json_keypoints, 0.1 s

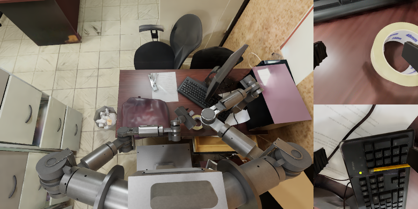R 410 -543 110, 0 0 -100, -67 74 0, 96. L 378 -216 85, 34 -53 -78, -83 -56 1, 96. Camera 77 53 1259, 32 -1 -95, -5 -100 -1
{"right": {"points": [409.8, -543.2, 229.9, 449.1, -586.4, 110.1, 371.4, -500.2, 109.7]}, "left": {"points": [336.5, -153.3, 178.6, 329.6, -248.6, 85.6, 426.1, -184.2, 84.8]}}

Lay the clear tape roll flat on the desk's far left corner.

{"left": {"points": [324.1, -170.4, 174.2, 315.5, -267.8, 83.6, 414.2, -206.8, 83.0]}}
